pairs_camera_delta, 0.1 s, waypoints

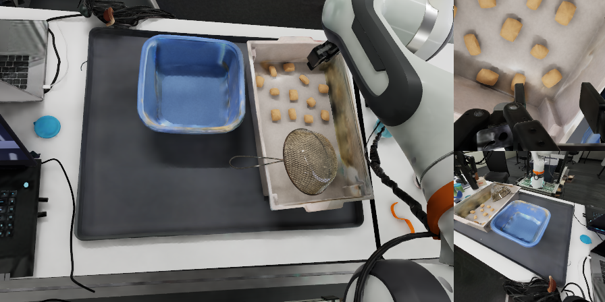R 224 -218 726, -23 19 95, -83 48 -29, 46. Camera 855, 16 -23 -96

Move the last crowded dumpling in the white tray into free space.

position x=+41 y=-5 z=-65 rotation rx=-6.3 ry=+7.0 rz=+20.6 grip=-1
